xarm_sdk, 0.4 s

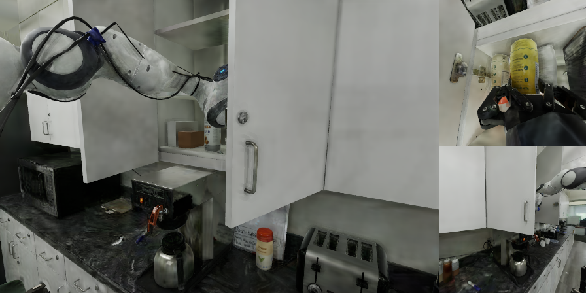R 877 -249 632, 84 -16 -51, 19 98 0, 70. Camera 111 -585 688, 76 64 -14, 64 -76 1
arm.set_servo_cartesian([876.8, -248.7, 632.2, 179.7, 59.1, 169.0])
arm.set_gripper_position(670)

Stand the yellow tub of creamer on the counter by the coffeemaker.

arm.set_servo_cartesian([872.2, -249.7, 646.6, 179.7, 59.5, 168.9])
arm.set_gripper_position(284)
